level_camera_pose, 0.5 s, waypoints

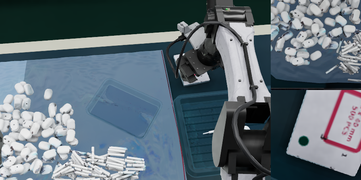R 164 737 498, -13 97 19, 85 1 53, 88. L -260 493 196, -4 90 44, 100 0 9, 94. Camera 805, 0 86 51, 100 0 0
R541684375487597519585501553088 L435623299496590544600500509094

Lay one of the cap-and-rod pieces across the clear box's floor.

R547678362482598510554501584088
